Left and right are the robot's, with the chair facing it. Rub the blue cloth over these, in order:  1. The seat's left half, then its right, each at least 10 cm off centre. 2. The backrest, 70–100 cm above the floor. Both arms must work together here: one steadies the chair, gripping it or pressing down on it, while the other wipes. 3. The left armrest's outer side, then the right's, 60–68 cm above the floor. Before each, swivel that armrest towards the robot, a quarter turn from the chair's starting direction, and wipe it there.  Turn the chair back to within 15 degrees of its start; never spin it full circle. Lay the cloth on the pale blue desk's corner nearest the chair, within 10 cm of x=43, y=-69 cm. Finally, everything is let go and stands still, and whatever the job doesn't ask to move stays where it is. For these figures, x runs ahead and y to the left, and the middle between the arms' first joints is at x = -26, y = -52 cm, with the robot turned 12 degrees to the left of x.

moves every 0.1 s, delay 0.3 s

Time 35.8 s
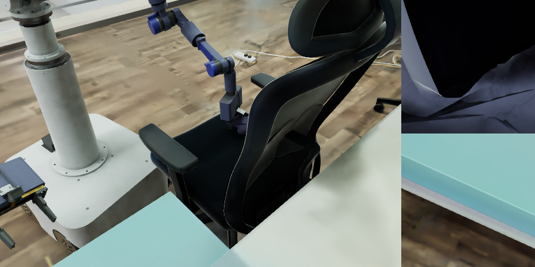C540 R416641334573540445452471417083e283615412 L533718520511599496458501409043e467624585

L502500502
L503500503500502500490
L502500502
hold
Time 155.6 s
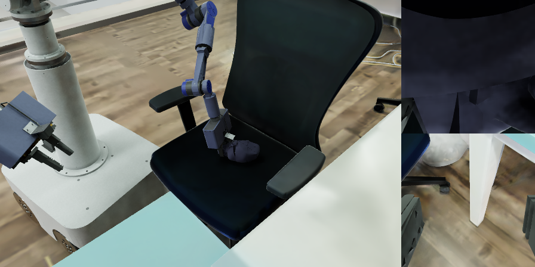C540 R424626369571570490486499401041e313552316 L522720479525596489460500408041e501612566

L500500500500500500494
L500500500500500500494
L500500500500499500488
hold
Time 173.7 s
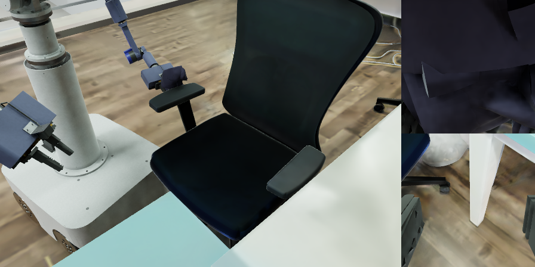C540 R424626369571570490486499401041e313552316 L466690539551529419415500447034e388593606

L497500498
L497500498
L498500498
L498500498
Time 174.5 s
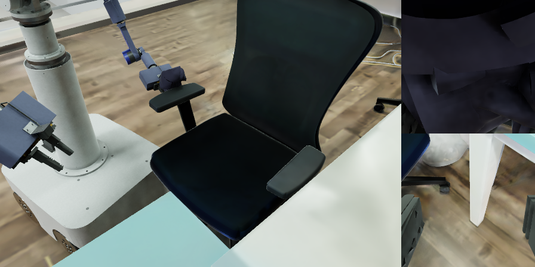C540 R424626369571570490486499401041e313552316 L464690538551529419415500447034e387592605

L498500498
L498500497
L497500497
L497500497
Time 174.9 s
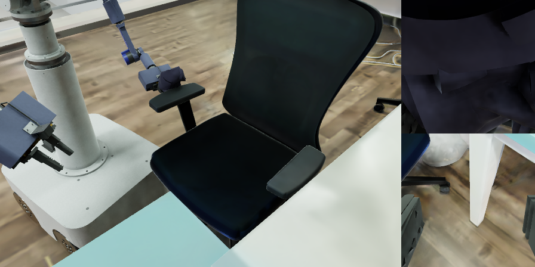C540 R424626369571570490486499401041e313552316 L463690536551529419415500447034e387592604

L497500498
L497500498
L497500497
L498500498
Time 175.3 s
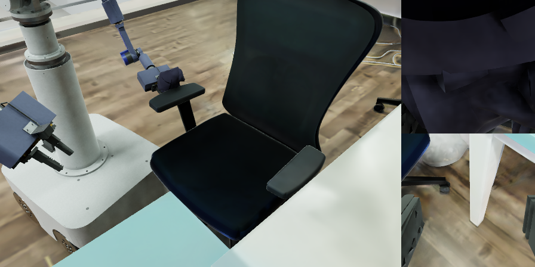C540 R424626369571570490486499401041e313552316 L462690535551529419415500447034e386592603

L498500499
L498500498
L498500498
L497501498
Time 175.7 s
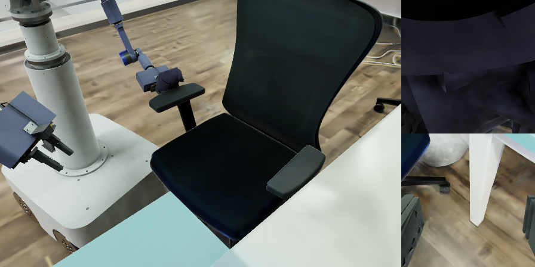C540 R424626369571570490486499401041e313552316 L461690535551529419415500447034e386592603

L497500498
L497500497
L497500497
L497500498
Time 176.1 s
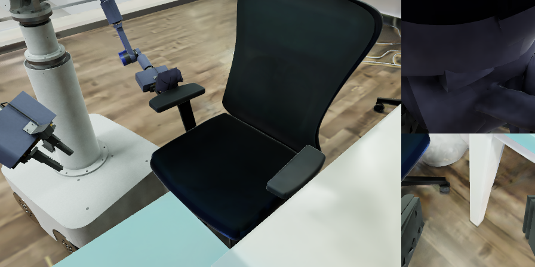C540 R424626369571570490486499401041e313552316 L460690534551529419415500447034e385592602

L497500498
L498500497
L498500497
L500500500
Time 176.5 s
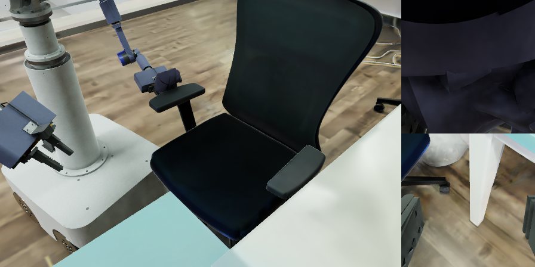C540 R424626369571570490486499401041e313552316 L459690533551529419415500447034e385591602

L500500500
hold
hold
hold
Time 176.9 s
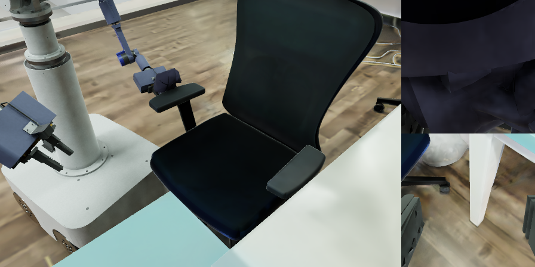C540 R424626369571570490486499401041e313552316 L459690532551529419415500447033e384591601

hold
L495500496
L490500493
L488501492
L488501492
L492500494
L493500494
L493500493
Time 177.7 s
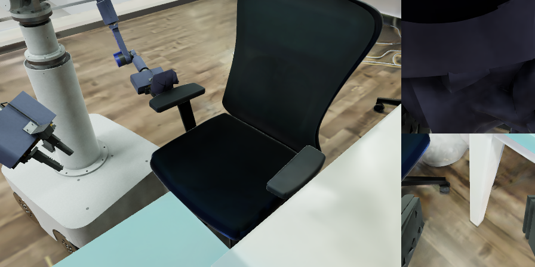C540 R424626369571570490486499401041e313552316 L455691529551529419415500447033e383590599

L493500493
L493500493
L494500493
L495500494
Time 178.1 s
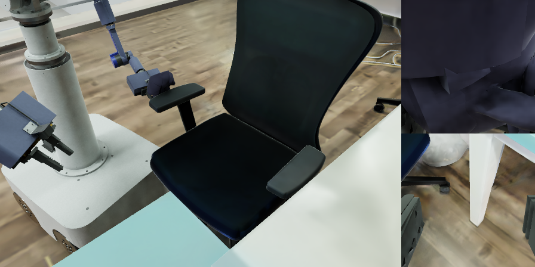C540 R424626369571570490486499401041e313552316 L452691527551529419415500447033e381590597

L496500496
L496500496
L496500496
L496500496
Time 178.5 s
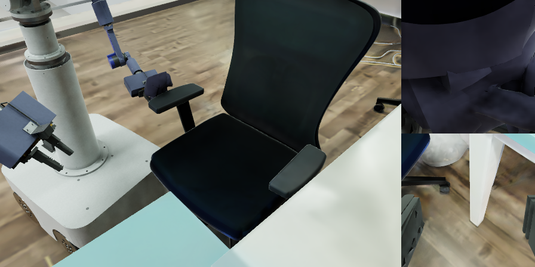C540 R424626369571570490486499401041e313552316 L449691524551529419415500447033e380589595

L497500496
L497500496
L497500497
L497500497
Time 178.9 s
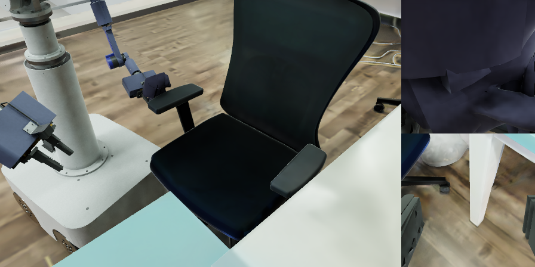C540 R424626369571570490486499401041e313552316 L448690523551529419415500447033e380589594

L498500497
L498500498
L497500497
L497500497
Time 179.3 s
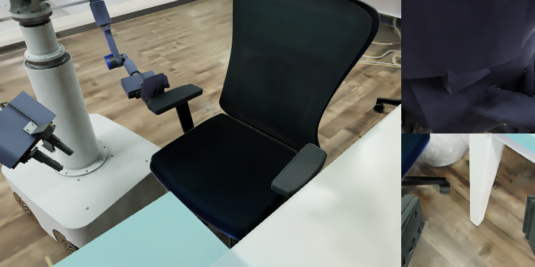C540 R424626369571570490486499401041e313552316 L447690521551529419415500447033e379589593

L498500497
L498500497
L497500497
L497500498500500500468
